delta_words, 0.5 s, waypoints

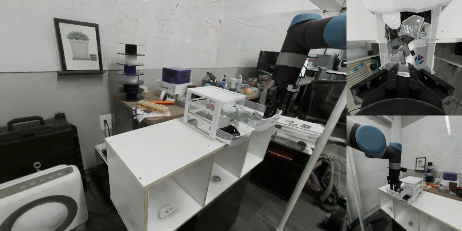R 354 193 541, -12 99 -10, 76 16 63, 30. Camera 653, 3 39 92, 100 -8 0

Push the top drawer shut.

R right 56 up 68 near 67 tipaway 6 tipright 7 open 1
